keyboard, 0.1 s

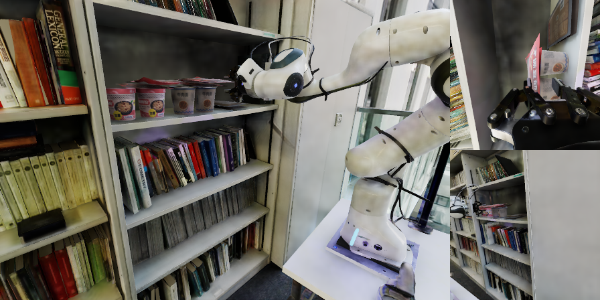R 9 28 944, -56 2 83, 1 100 -1, 47. Camera 601, 0 31 95, 100 -1 0

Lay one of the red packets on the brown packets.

> a1 w1 x21
